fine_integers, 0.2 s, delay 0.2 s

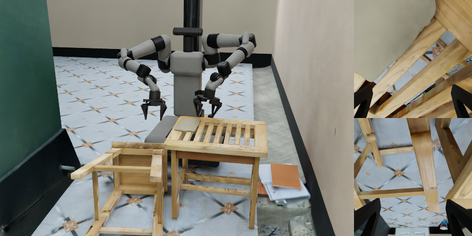R 510 -60 -91, 39 4 -92, -4 100 3, 75. L 407 187 -85, 12 -13 -98, -65 74 -18, 89. Camera 2079 452 510, -91 -23 -34, -24 97 0
50978,-6040,-9060,-415,27361,442,7486,40748,18674,-8460,-10743,28666,-2601,8941

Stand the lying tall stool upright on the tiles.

50020,-10638,-12330,-390,27154,365,7572,40472,15003,-8535,-13044,28142,-2929,9000
